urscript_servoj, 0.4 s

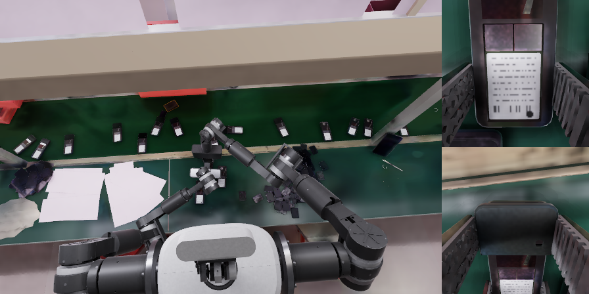R joints -37 109 42 -39 28 89 50, 520 33 33, 1 1 -100, -11 -99 -1, 48. L joints -100 -106 153 -92 11 102 -54, 442 42 17, 27 -3 -96, -12 -99 0, 49. Camera 14 -15 1316, 41 -2 -91, -7 -100 -1
servoj([-0.6406, 1.8961, 0.7343, -0.6865, 0.4905, 1.5541, 0.8779]) # right
rq_move(103) # right
servoj([-1.7518, -1.8551, 2.6741, -1.6103, 0.1987, 1.7876, -0.9448]) # left
rq_move(100) # left

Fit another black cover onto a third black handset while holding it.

servoj([-0.6469, 1.9024, 0.7340, -0.6611, 0.4836, 1.5313, 0.8689]) # right
rq_move(242) # right
servoj([-1.7562, -1.8576, 2.6757, -1.6093, 0.1995, 1.7915, -0.9459]) # left
rq_move(234) # left
